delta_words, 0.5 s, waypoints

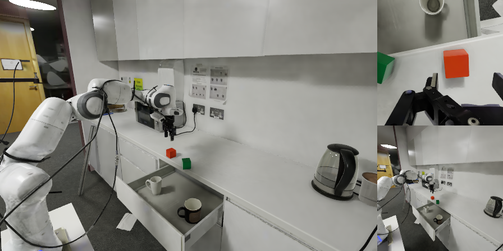R -122 445 1120, -1 100 1, -57 -1 82, 76. Camera 578, 0 30 95, 100 -1 0

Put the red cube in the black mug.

R right 10 down 84 away 4 tipnear 1 ccw 5 open 1
